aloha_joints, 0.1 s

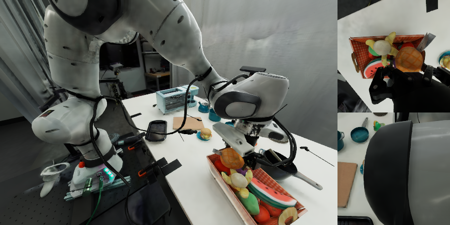R joints -30 21 -8 -115 5 137 -23, 478 -369 126, -1 0 -100, 31 95 0, 88. Camera 106 -458 527, 45 74 -49, 84 -54 -5
[-0.522, 0.372, -0.140, -2.011, 0.090, 2.391, -0.400, 0.99]

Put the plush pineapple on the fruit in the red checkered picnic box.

[-0.523, 0.375, -0.141, -1.998, 0.090, 2.382, -0.400, 1.00]
